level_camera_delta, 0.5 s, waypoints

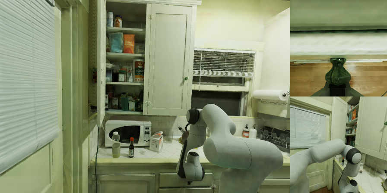R 382 750 903, -1 98 19, 100 0 5, 0. Camera 600, 0 6 100, 100 -4 0

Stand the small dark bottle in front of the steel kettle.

R476399474502495500500
